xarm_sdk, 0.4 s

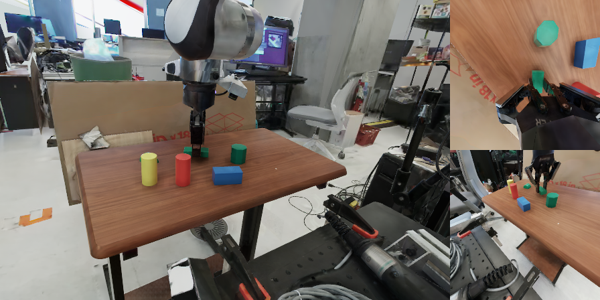R 625 74 24, 0 0 -100, -90 44 0, 28. Camera 116 310 274, 78 -49 -40, -50 -86 9
arm.set_servo_cartesian([625.0, 74.4, 24.3, -179.9, -0.1, -115.9])
arm.set_gripper_position(281)

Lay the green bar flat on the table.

arm.set_servo_cartesian([630.6, 74.1, 16.0, -179.8, 0.1, -115.0])
arm.set_gripper_position(0)
